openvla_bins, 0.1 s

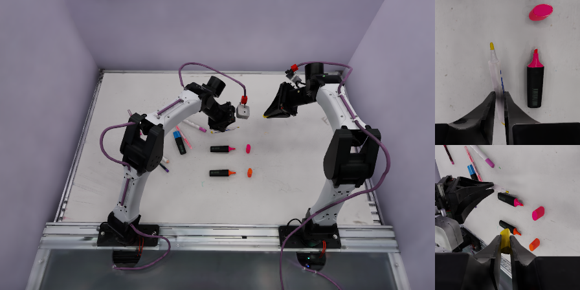R 181 -113 937, -68 9 73, 71 35 61, 12. L 24 -67 1026, 55 38 74, -1 89 -45, 10. Camera 954, 0 -48 -88

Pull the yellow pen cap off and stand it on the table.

130 128 129 127 140 121 0 130 130 133 128 122 131 0
